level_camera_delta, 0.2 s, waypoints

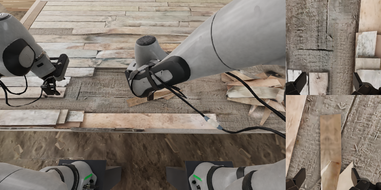R 23 655 347, 2 100 -6, -32 7 94, 90. L -412 567 337, -3 100 -4, 3 -4 -100, 90. Camera 706, 0 89 46, 100 0 0

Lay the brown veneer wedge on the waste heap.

R499503501500500500499 L500496498501500499500
